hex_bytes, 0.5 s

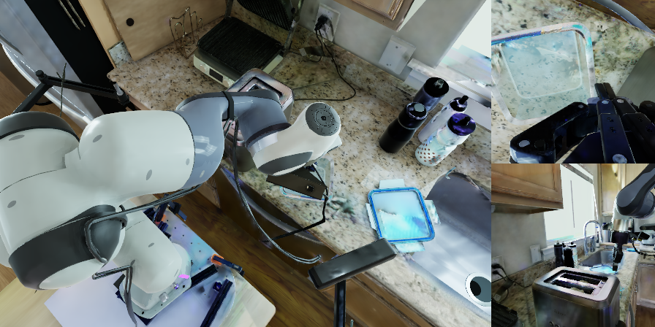R 118 811 392, -6 98 18, -94 -12 33, 0. Camera 984, -1 90 45, 100 1 0

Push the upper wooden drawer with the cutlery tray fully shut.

84669B8E47BB7A777EFF0
